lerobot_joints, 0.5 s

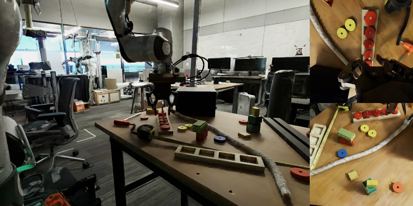R joints 24 29 -1 -108 2 138 -30, 583 251 42, 0 0 -100, -78 62 0, 50. Camera 56 -320 248, 63 75 -20, 76 -65 -2
{"j1.pos": 23.9, "j2.pos": 29.1, "j3.pos": -0.8, "j4.pos": -108.4, "j5.pos": 1.6, "j6.pos": 137.7, "j7.pos": -29.7, "grip.pos": 62}

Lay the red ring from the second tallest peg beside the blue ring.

{"j1.pos": 23.6, "j2.pos": 30.6, "j3.pos": -0.7, "j4.pos": -108.4, "j5.pos": 1.8, "j6.pos": 139.2, "j7.pos": -30.0, "grip.pos": 63}
